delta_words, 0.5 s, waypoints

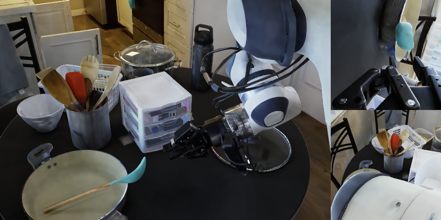R 13 571 642, -90 43 -8, -41 -89 -21, 34. Camera 702, 0 56 83, 100 0 0

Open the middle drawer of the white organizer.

R right 29 down 14 away 73 tipnear 6 cw 38 tipleft 12 open 1
